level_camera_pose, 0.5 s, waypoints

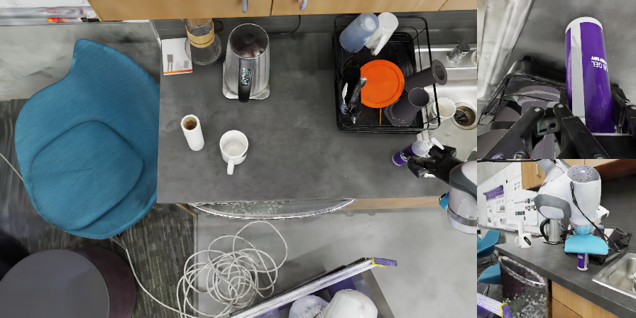R 541 1009 278, -35 71 61, -87 0 -50, 48. Camera 1107, 0 97 24, 100 0 0
R635752320465571561413500450048

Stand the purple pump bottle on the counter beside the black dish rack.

R635752319465571561413500451088
